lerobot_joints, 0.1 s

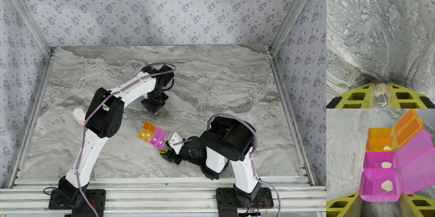R joints 51 115 13 77 -8 -4, 206 -14 11, 45 79 -42, 87 -50 0, 38. L joints -38 140 117 -67 1 -80, 376 23 12, -1 0 -100, 69 -73 -1, 11. Camera -164 -15 963, 50 0 -87, -1 -100 -1
{"right_j1.pos": 51.0, "right_j2.pos": 114.8, "right_j3.pos": 12.8, "right_j4.pos": 77.1, "right_j5.pos": -8.2, "right_j6.pos": -3.5, "right_grip.pos": 41, "left_j1.pos": -38.2, "left_j2.pos": 139.7, "left_j3.pos": 116.8, "left_j4.pos": -67.0, "left_j5.pos": 0.6, "left_j6.pos": -79.7, "left_grip.pos": 12}

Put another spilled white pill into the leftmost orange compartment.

{"right_j1.pos": 51.0, "right_j2.pos": 114.8, "right_j3.pos": 12.8, "right_j4.pos": 77.1, "right_j5.pos": -8.2, "right_j6.pos": -3.5, "right_grip.pos": 0, "left_j1.pos": -38.1, "left_j2.pos": 139.4, "left_j3.pos": 117.9, "left_j4.pos": -68.8, "left_j5.pos": 0.5, "left_j6.pos": -79.7, "left_grip.pos": 1}
